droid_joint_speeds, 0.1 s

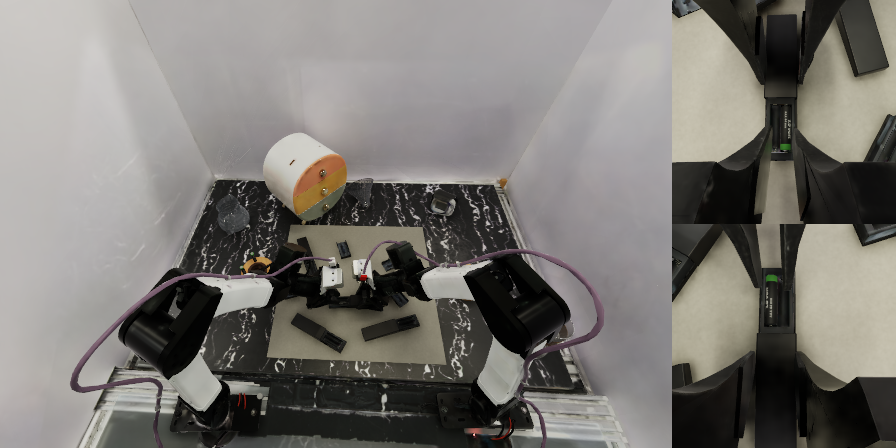R joints 28 105 45 8 -50 -44, 272 -35 26, -1 86 -51, 100 1 0, 34. L joints -30 100 43 9 47 41, 268 27 50, 4 -86 -50, -100 -2 -4, 16. Camera -81 8 817, 62 2 -78, -1 -100 -3

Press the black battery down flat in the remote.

[0.00, 0.00, 0.00, 0.00, 0.00, 0.00, 0.80, -0.01, 0.02, 0.04, -0.04, 0.00, 0.03, 0.96]
